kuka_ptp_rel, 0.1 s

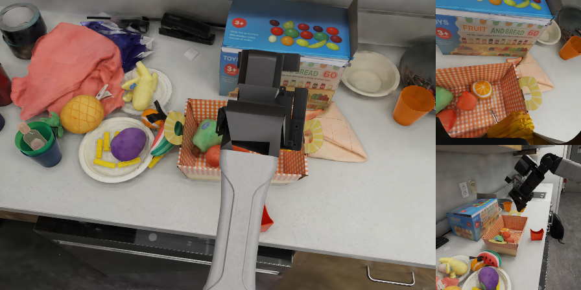R joints -2 132 154 -72 15 -3, 518 -61 194, 62 -28 -73, -15 -96 23, 59. Camera 156 -1 769, 50 6 -86, 13 -99 0

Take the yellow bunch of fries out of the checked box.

PTP_REL {A1 -1.22, A2 -0.12, A3 -0.20, A4 -0.30, A5 0.76, A6 0.99}
GRIP(46.3)
